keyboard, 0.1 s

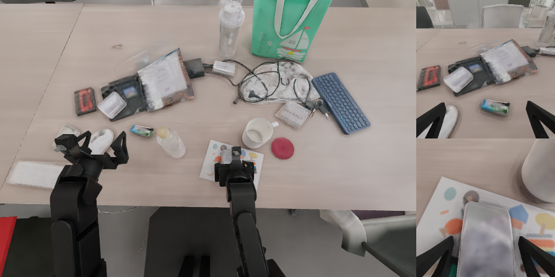R 80 601 86, -2 81 59, 100 0 4, 81. L -295 444 144, 2 35 94, 100 -1 -2, 99. Camera 625, -1 96 29, 100 1 0

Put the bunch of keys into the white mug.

R> d1 r26 s3 L> x1
